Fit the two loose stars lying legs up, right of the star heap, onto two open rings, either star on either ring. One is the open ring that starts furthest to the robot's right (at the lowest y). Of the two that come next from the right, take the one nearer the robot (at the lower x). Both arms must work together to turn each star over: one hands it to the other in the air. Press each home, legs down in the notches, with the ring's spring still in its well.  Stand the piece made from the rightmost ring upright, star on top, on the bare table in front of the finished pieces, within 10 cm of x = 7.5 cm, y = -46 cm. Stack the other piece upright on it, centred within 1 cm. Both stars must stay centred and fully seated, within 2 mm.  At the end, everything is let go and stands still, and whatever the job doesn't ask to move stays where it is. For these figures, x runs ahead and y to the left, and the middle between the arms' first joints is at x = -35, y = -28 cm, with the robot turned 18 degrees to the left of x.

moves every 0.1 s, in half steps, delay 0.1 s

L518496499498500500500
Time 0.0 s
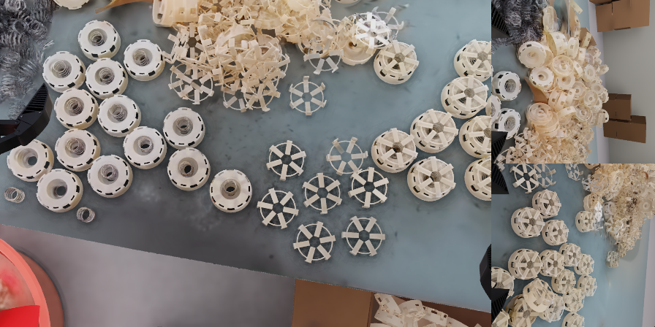C577 R587653263491560580600503509094e565638145 L427652321540529587591501458095e417646184

L536494495496500503500
L577482490491502504490e480496504
L607476486487502506490e475496519
L631474484487506508485
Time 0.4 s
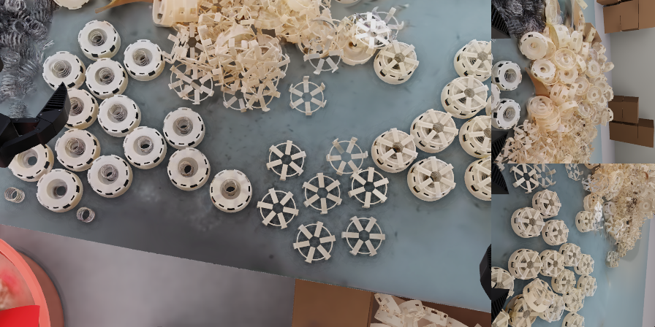C577 R587653263491560580600503509094e565638145 L439650319537536586591502459090e417646186

L638476485487506506488
L637484493487506506491
L640496498487506505500e539508578
L641510502487506505500e549506578
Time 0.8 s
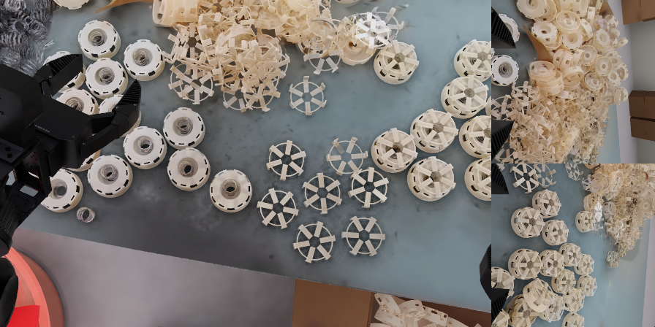C577 R587653263491560580600503509094e565638145 L465650317537547580591501458077e423648197

L637518503487506506500
L637522503485504507500
L637522503485504507500
L634530508487504505500
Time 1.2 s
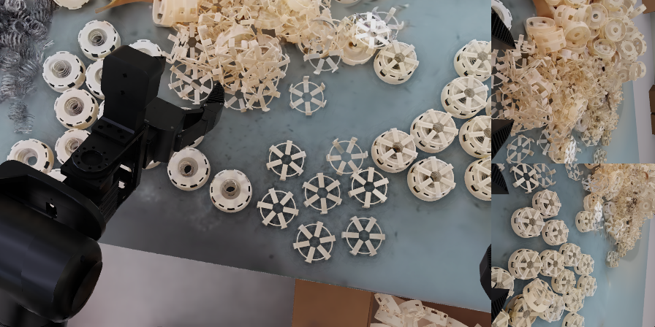C577 R587653263491560580600503509094e565638145 L495655318536558573590501455077e436647212

L628542511487504505500
L613556518487502506500
L612560520487502508500
L607564519487502508500
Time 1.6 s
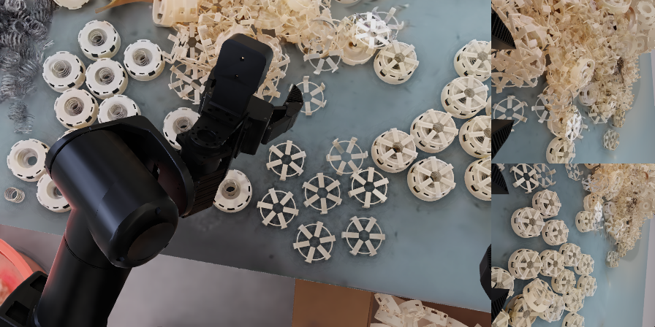C577 R587653263491560580600503509094e565638145 L516665320535565567589499455077e443643224

L603562520489502508500
L574546515493502505500
L547532510495502505500
L520514507
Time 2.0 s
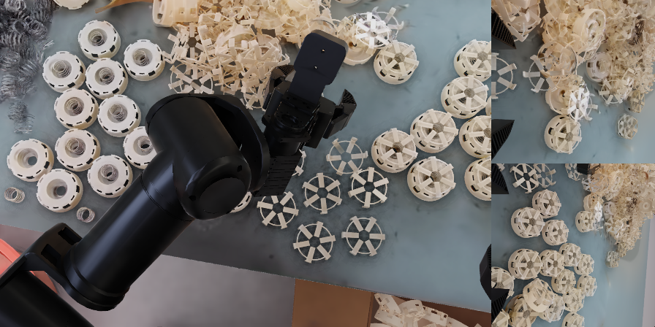C577 R587653263491560580600503509094e565638145 L532674322533570563589499454077e447637235

L505504505
hold
hold
hold
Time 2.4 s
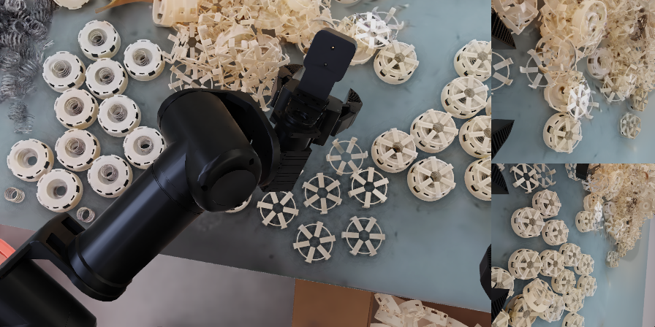C577 R587653263491560580600503509094e565638145 L533675323533571563589500454077e447635237

hold
L502502498500500500481
L503504493500500500481
L506512489500500500465
L509518484500500500474e483496509
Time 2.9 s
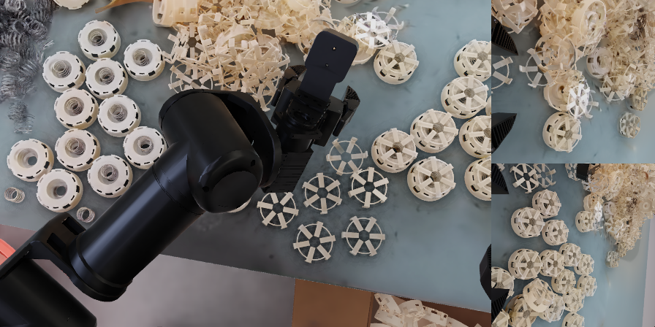C577 R587653263491560580600503509094e565638145 L533675322533570563589500454056e447635238

L507530484500500502464e480496512
L501534492501500504474
L503532493500500502478
L501528496500500500488
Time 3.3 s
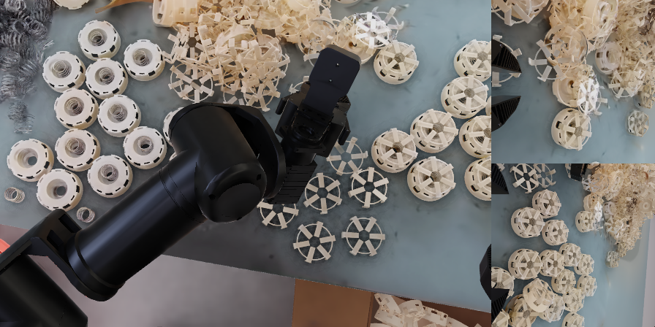C577 R587653263491560580600503509094e565638145 L534680320532570563589500454021e445635239

L501526496498500500494e484492515
L499518496e482488522
L495506505
hold
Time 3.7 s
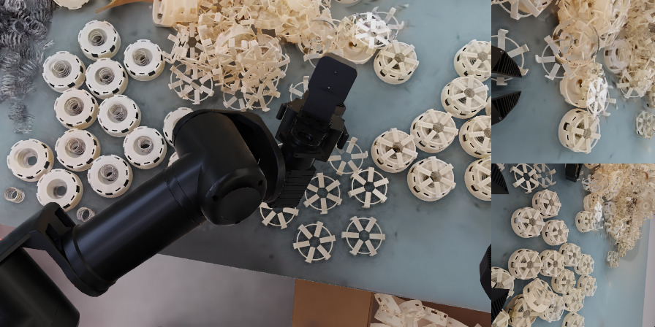C577 R587653263491560580600503509094e565638145 L535684320532571563589500454015e443634240

hold
hold
L500500500500500500485
L500500500500500500485
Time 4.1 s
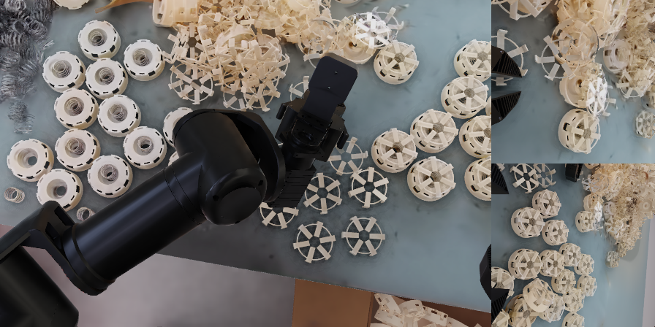C577 R587653263491560580600503509094e565638145 L535684320532571563589500454006e443633241

L500500500500500500491
Le489490516
L500492500e486486521
Re515492491 L497484505
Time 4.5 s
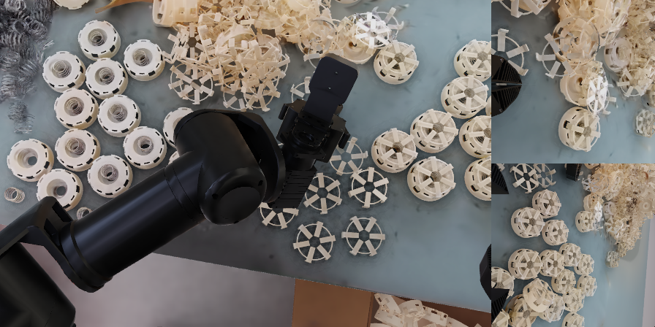C577 R586653264490560580599504509094e565638144 L534684320532571563589500454001e442632242

R485494509503496506500e515494495 L500464500500500498500
R476490513506492511500 L501448496499500494500
R439478534513480524500 L491430494493498475500
R417466548518474533500 L479424488486496458500e426508495
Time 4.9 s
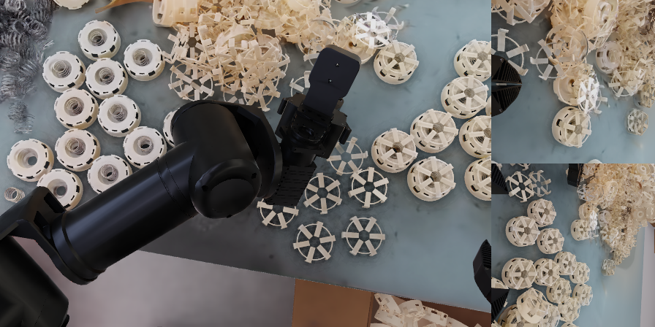C577 R580651266480555581598511517094e566639146 L535674319537570561588493454001e436632242

R403460557521470539494 L462422481479490439500e399520470
R399460557522468543494e504516544 L458418473474490427500
R397458558520468543492e509514547 L453418468471490422500
R401460557520470541494 L451418468471490420500
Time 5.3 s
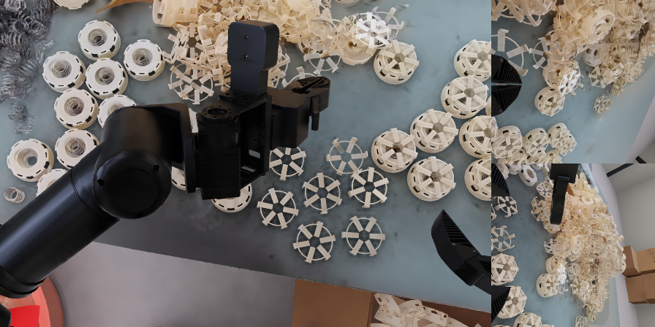C577 R559643278448532579584534541089e565642155 L527657314565554553575444464001e420636234

R397458558522468543494 L449420469471490420500
R395460558521468545500 L447422469469488420500
R397460558520468543494e506508568 L448424471467488423500e482528402
R397456558522468543500e512504573 L450424471469490422500e498526403
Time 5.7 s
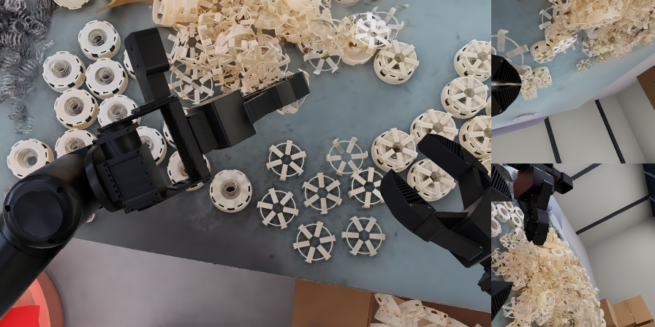C577 R536632290424496565556547568082e563645171 L517637307585515550526404486001e411642214

R404464554519468539494 L452424472469490422500
R402464553517468539500 L453428474470490426500
R430470541512478530500 L466448482478494447500
R455480531508488521500e510492545 L477468488486496466500
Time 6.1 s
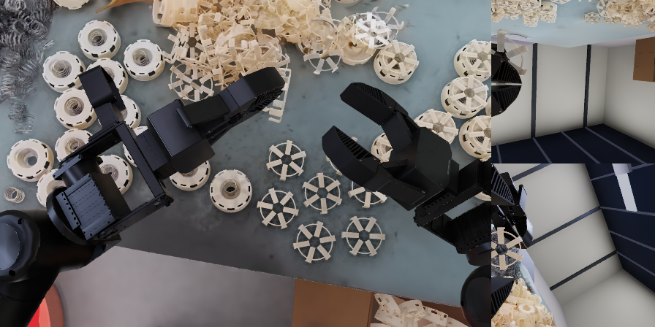C577 R519627298417473548531549581077e562646182 L510625303583488554484401502001e412645202

R485490517504496511500e524492518 L489484494493498483500
R495504507 L499496496497498492500e491498498
R503500504 Le491496504
R504498501 L504498497
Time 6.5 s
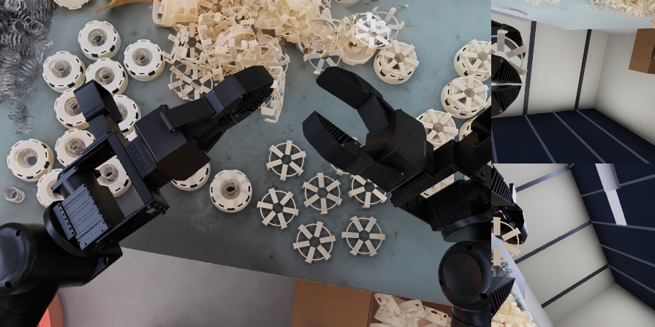C577 R517626300417469546528548583077e563645186 L508623303581483556477403504001e412646198

R504498501 L504496497
R504498501 L502498498
hold
hold
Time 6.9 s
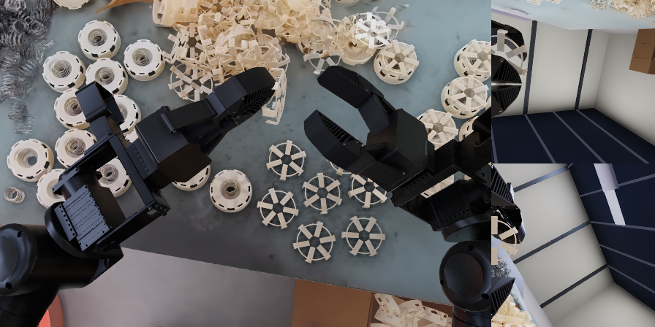C577 R517625300417468546528549583077e563645186 L508623303581483556477403504001e412646198

hold
hold
R492502501
R484504501
R470508502e514496501
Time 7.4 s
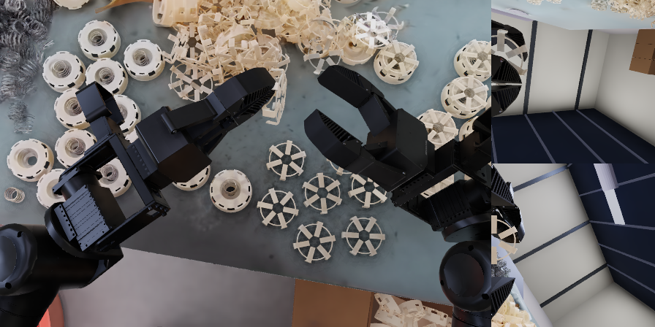C577 R516625300418468547528548583077e563645186 L508623303581483556477403505001e411645198

R460510503e519496503
R460514503
R464508505
R478504504
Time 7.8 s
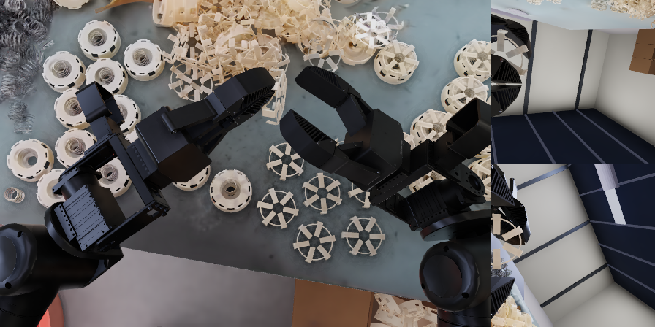C577 R510627301417468546528549583077e565645187 L508623303581483556477403505001e411645198

R486502503e525492505
R494500503e529492505
R496506499
R496502499
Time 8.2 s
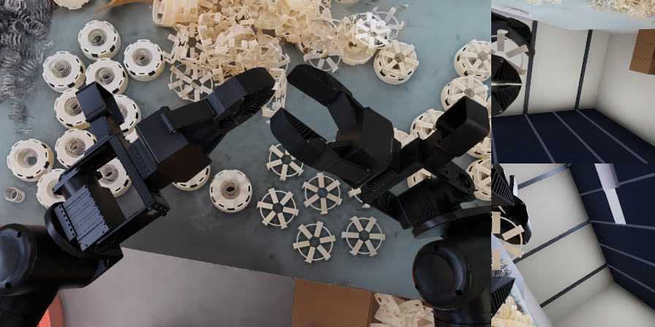C577 R508628301417468546528549583077e567644187 L508623303581483556477403505001e411645198

hold
hold
R498500500500498498473
R498500500500498498473
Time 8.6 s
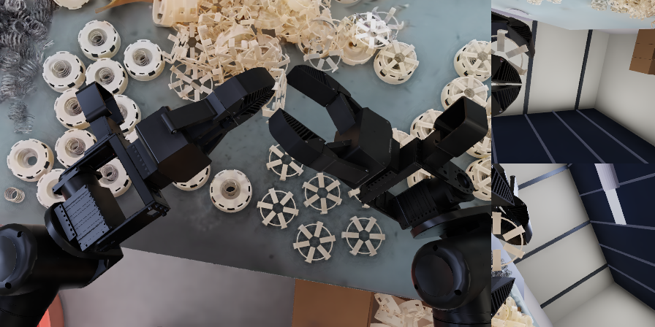C577 R508628301417468546528549583067e567644187 L508623303581483556476403505001e411645199

R500500500500500500478
R500500500500500500488e521494502
R500500500500500500488e525492503 L500500500500502500514e485494509
R498502500500498498488 L500500500500500500512e483494509
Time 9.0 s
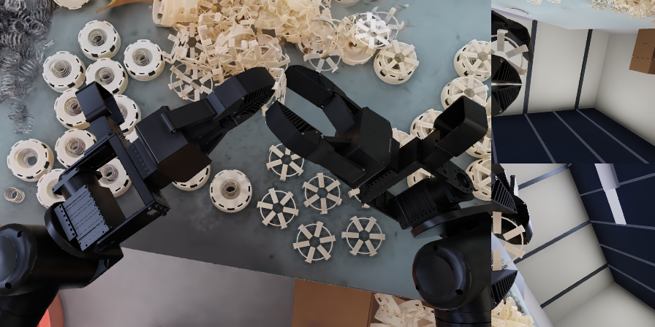C577 R508628301417469546528548583063e569643187 L508623302581483555476403505002e410645199

L485504505500500502510
L472508503
R495512495496504491490 L435516512506504513509
R490524492492506479490e539488483 L408526517512506522509
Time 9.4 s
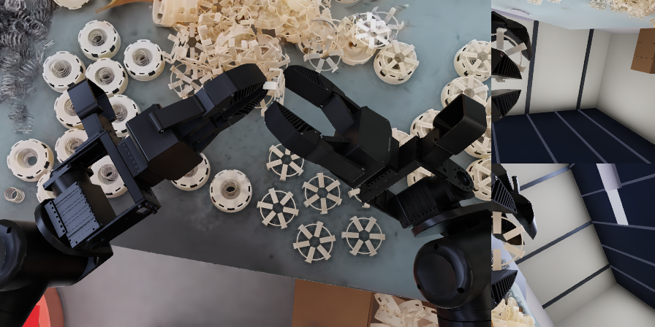C577 R508629302417471547530549582063e572642187 L503624302583484553479402503013e403641201

R477550476483508454490e556482473 L388530523525510538523
R469572467476510435490 L388532519534516551520
R461576456474510427490 L384528521537518558532
R459578457474512425490 L386522521539518558523
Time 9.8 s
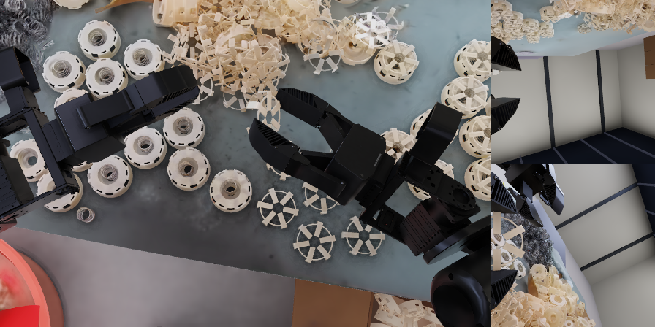C577 R503644297419516556557544569063e578640186 L482631305591503541511402482039e385629208

R457574455476510423490 L390522518539516556532e433418533
R457572457474510424490 L393520518536516554522e447424524
R456566461476510427490e382524587 L423510514525512538521
R457562463477508433490 L448502514517508523512
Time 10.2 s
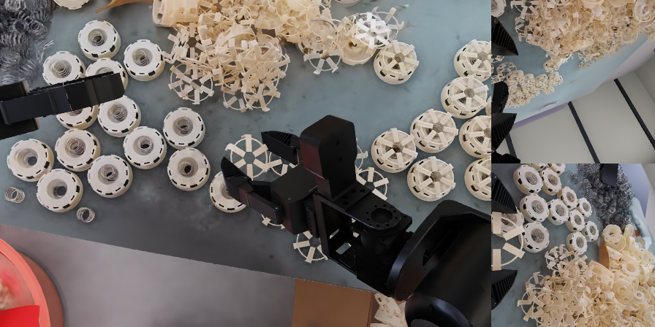C577 R498662289450567555582516555062e572640195 L462635308590527535540419457070e373615213

R465546474483506452490 L476502504508504511506
R487546484484506458490e470478569 L491496506
R490528488489502476490e486484545 L498496502
R497514496496500489490
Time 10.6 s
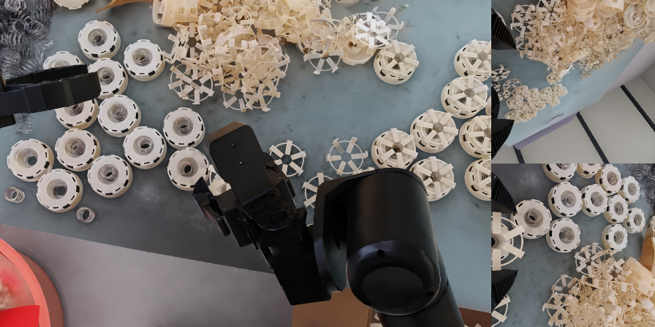C577 R493669285469581549586501551062e560640207 L459636308589530534543423454076e371612214

R502506500 L500496500
L500496500
hold
hold
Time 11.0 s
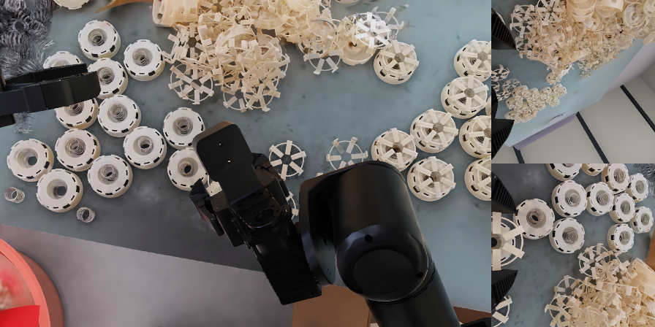C577 R493669285470582549586500551062e559639208 L459635308589530534543423453076e371611214

hold
hold
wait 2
R500508498
R502516498
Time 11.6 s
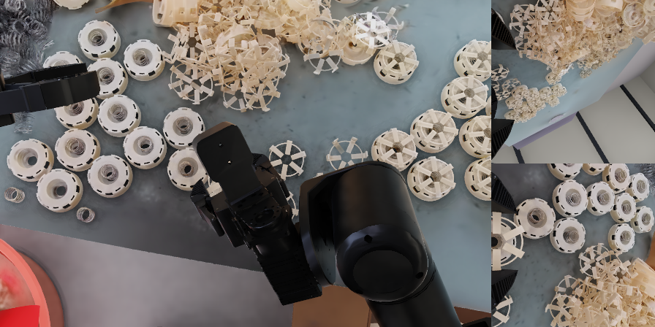C577 R493670285470582549586500551062e561639208 L459635308589530534543423453076e371611214

R503526495e543488502
R503536493500498500490e553484502
R505536495
R501530496
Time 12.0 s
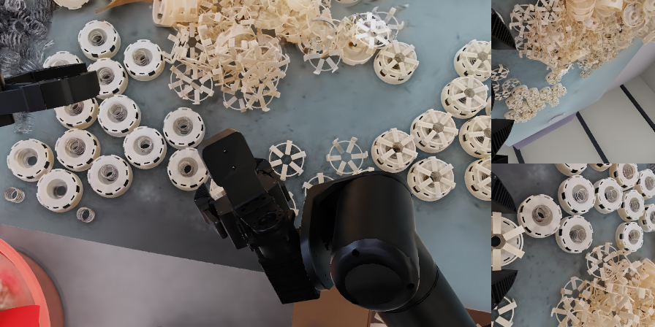C577 R494676285470582549586500552062e568637208 L459635308589530534543423453076e371611214

R499524496e528486509
R500522498e531482513
R502520500
R500516500
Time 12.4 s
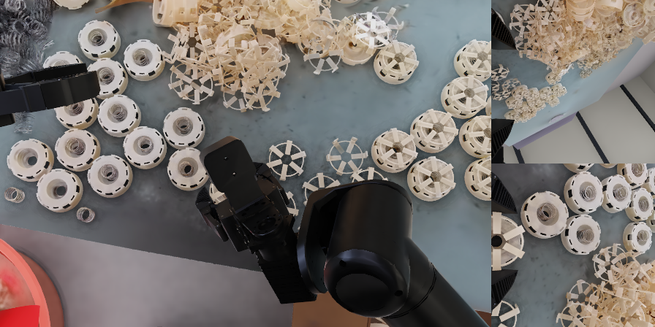C577 R493680284470582549585500552062e572635209 L459635308589530534543423453076e371611214

R502514498
R502514498
R502510498e512490508
R502506498e512490510
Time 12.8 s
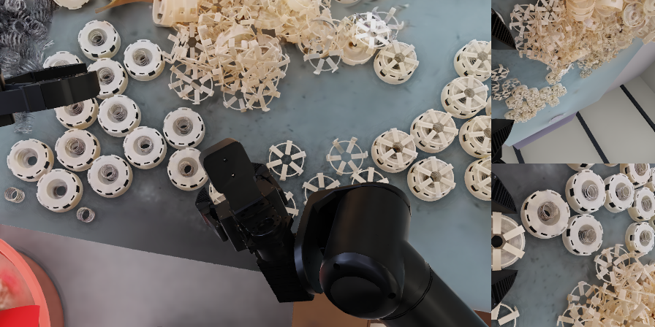C577 R493682285469581550586501552062e573635209 L459635308589530534543423453076e371611214

R504506497
R504506499
R504496499
R504488497
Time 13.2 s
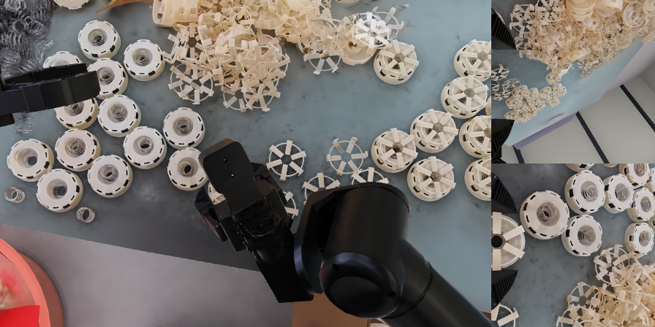C577 R493681284470582549585500552062e574633210 L459635308589530534543423453076e371611214

R502468500
R498450502
R495446507
R497454507e509480525
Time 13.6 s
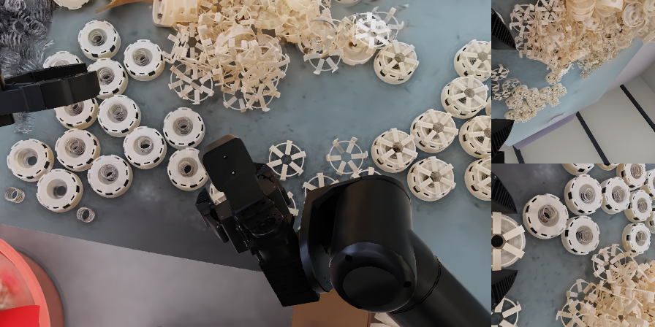C577 R494675284470582549585500552062e574632212 L459635308589530534543423453076e371611214

R497468505e515478524
R503480504
R498492498
R498496500
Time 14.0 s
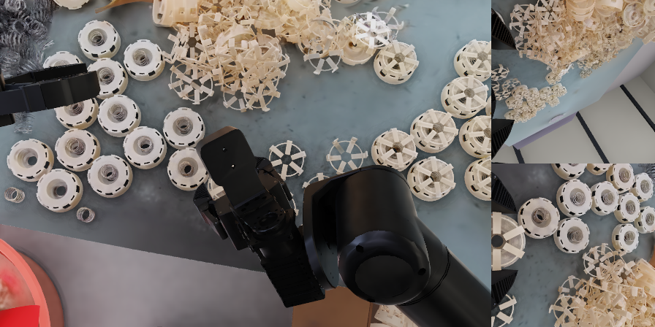C577 R494671284470582549585500552062e576630214 L459635308589530534543423453076e371611214

hold
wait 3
R516496497 L518508499503502506500
R533494492 L534516498506504509500
R574492484 L574530494513508518500
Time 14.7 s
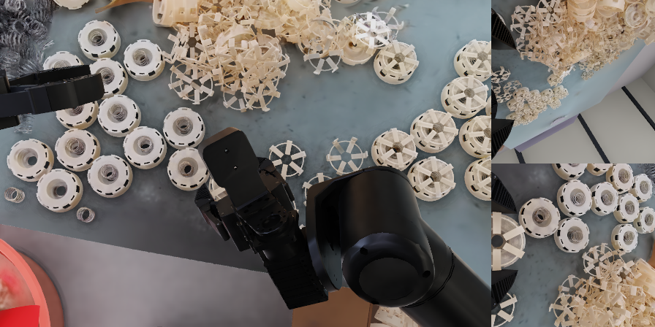C577 R497670284470582549585500552062e580629212 L462638308589532533545425452076e373613216

R601492473 L604544493519510525500
R623492473500504498490 L630548486522512529500
R622492469 L632548488522512531500
R624496469 L636546485522514529500
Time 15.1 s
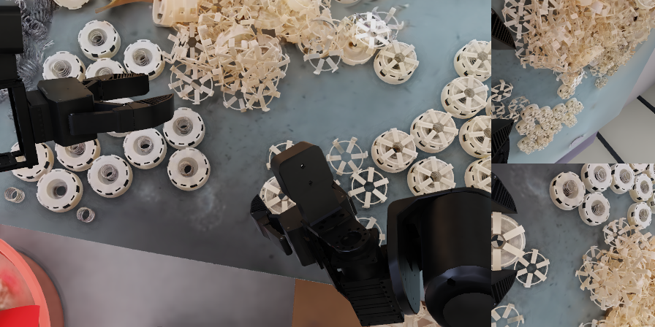C577 R522669277470582549586501552062e598620198 L487651306581548534558447438076e385622225

R627500470502504500490 L634548487522516531500
R628502468 L634550487522516531500
R626504466500504498490 L634550489522514531500e614538554
R626508466 L632554488522512531500e621532549
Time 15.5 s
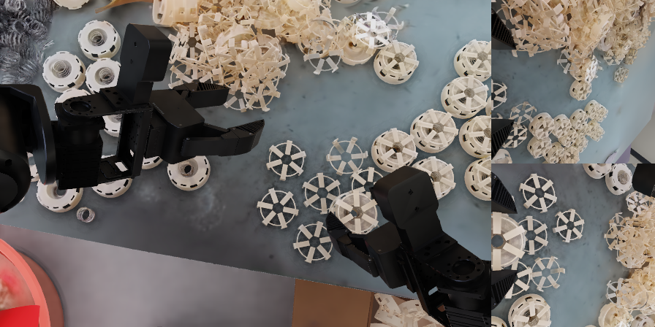C577 R544669272471582550587500550062e612605184 L510661305573559535561469427076e401629234

R626514466500504498490 L634552485520514531500
R624522465 L626554489520514531500
R619528464 L621550492520512531500
R588542471 L586538492515508524500
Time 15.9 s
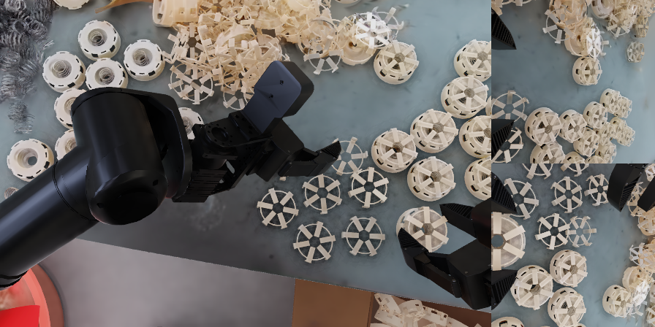C577 R568671267472581551587500549062e620585172 L535672302562568539559493419076e423632242

R559554479496504499490 L558524493509506515500
R522552486 L521514504506502509500
R509540494 L509504502
R500524498 L499500506
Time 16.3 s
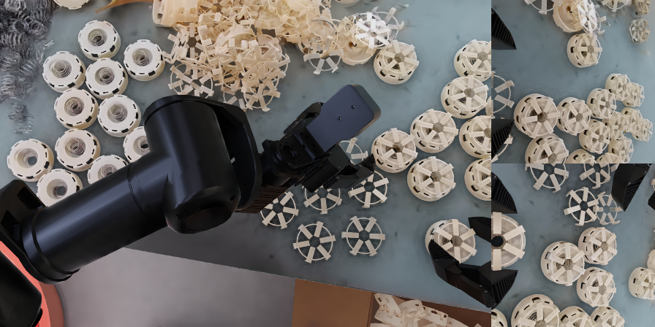C577 R575680264473582551588500547062e621580171 L543675301559571540556500417076e433631245

R502516498 L497500507
R502508500 L499498504e494492509
R502504498 L499498504e494492509
L497500505
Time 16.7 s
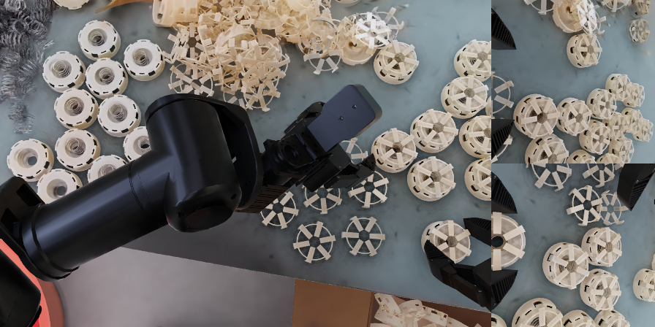C577 R575681264473582551588500547062e621582171 L543675301558571540556500417076e433630246

hold
hold
hold
hold
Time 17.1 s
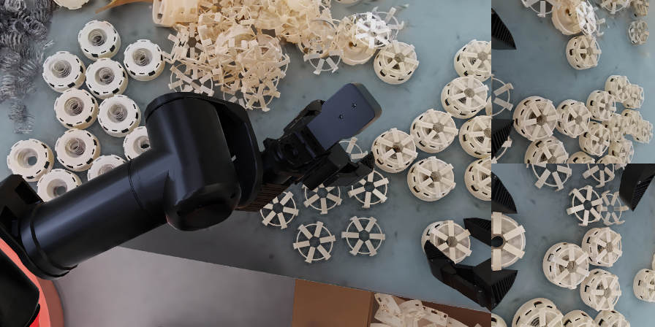C577 R575681264473582551588500547062e621582171 L542675301558571540556500417076e433630246

hold
hold
hold
R500500500500500498514 L498502502500500500481
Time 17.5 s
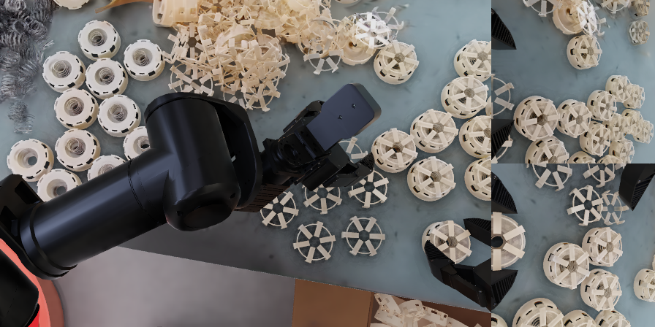C577 R575681264473582551588500547062e621582171 L542675301558571540556500417076e433630246

R500500500500500498514 L496504503500500500481
R498492500500500500512 L491512506500500500465
R496484503502498502506 L487516506500498500474
R498468502 L487528505500498500464
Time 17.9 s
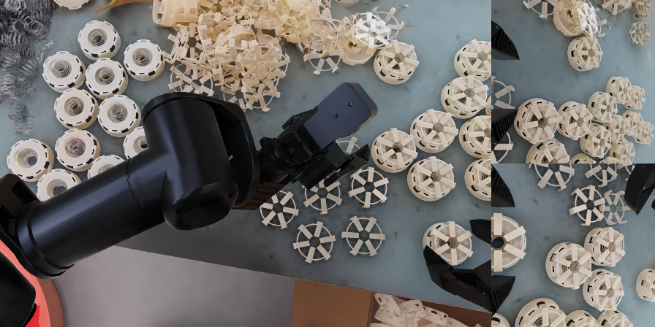C577 R576681264473582550588500547076e621580171 L541676303558571541557501418045e431630246

R498456500 L490534502500500500474e486498501
R498450502 L491536498498500500478e488498502
R499450504 L496530499498500500489
R499462504 L502520498500500500494
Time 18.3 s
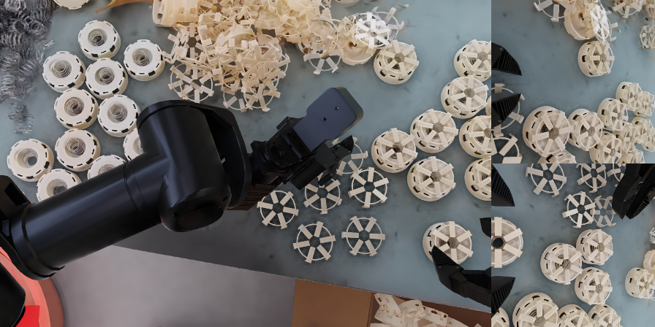C577 R576672263473582550588501547076e621572171 L539682303558571540557500418017e429630246

R497472505 L500516498
R496486503 L501510496
R498492502 L501504496
R498496502
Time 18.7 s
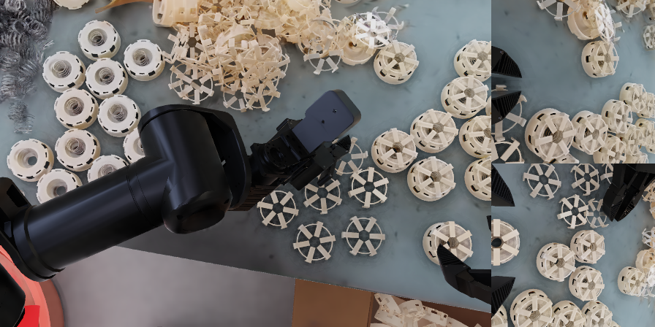C577 R576669264473582550588500548076e621568172 L539684304558571541558501418015e429630245

hold
hold
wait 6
L500500500500502500486
L500500500500500500486
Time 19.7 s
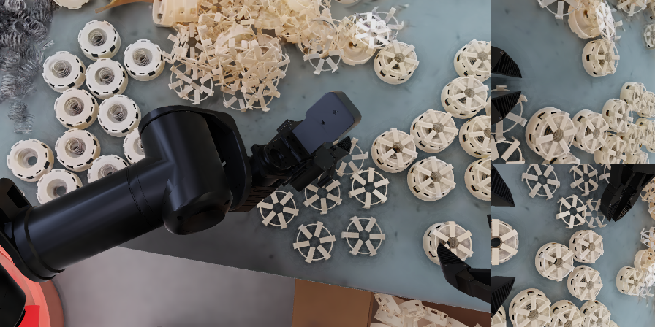C577 R575669264473582550588500548076e621568172 L540684303558571540557500418010e429630245

L498500502500500500491
hold
L499492504
L497484507
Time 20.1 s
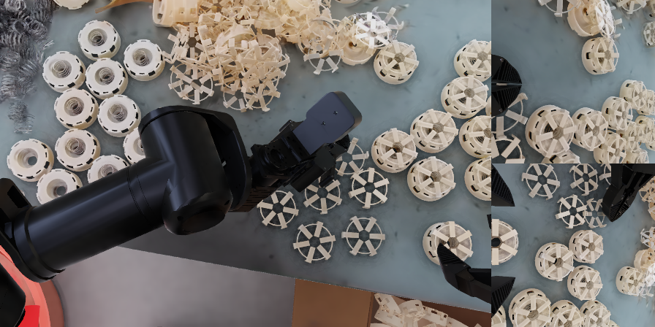C577 R575669264473582550588500548076e621568172 L539684303558571540557500418001e429630246

L494464509
L494446511499498496500
R485490509503498508500 L486434511488492480500
R471480518507496517500 L475432507479486463500e444506484
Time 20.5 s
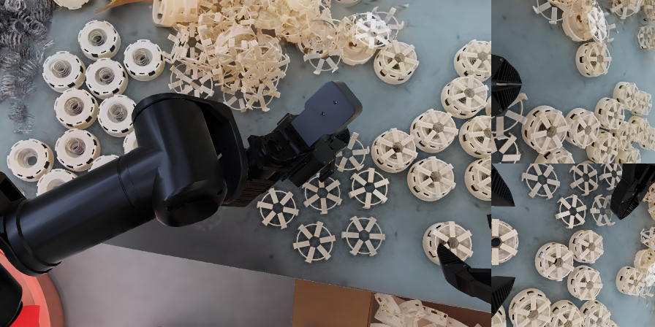C577 R574668265471581551588501548076e621569172 L539675303561569538558493419001e426630245

R442458537515492536500 L458438506466478447500e425522455
R422442551520490551500 L455442498458476437500
R412432561523488559500 L451444499455472431500
R408430564524488563500 L449446497453472431500
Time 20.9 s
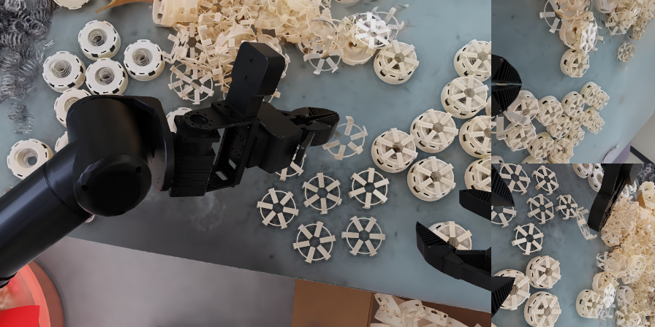C577 R558656274442559557579523557076e621578172 L531662303582548533557447437001e414634235

R406428566526488562500 L449446497453472431500
R407426568526488562500 L447446500455472433500
R407426568526486562500 L449446497455472431500e501538398
R407426568526486562500e417660546 L449446497453472431500e517536395
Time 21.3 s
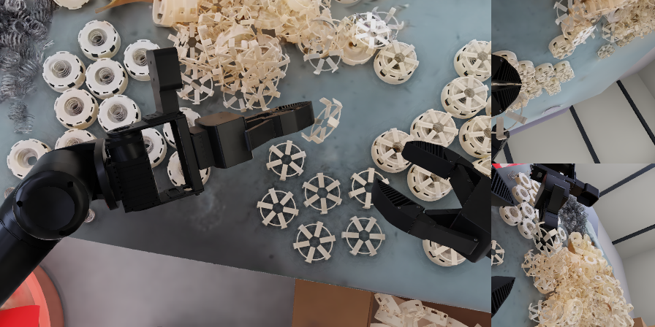C577 R537640287418515556556544570076e613604176 L521649303591515539528409470001e409641217

R410430565523488561500e400646555 L451448497453474433500
R414430565523490561500 L451450499458474437500
R440452548516492542500 L465464498469480453500
R457474530509494527500 L477478496478488469500
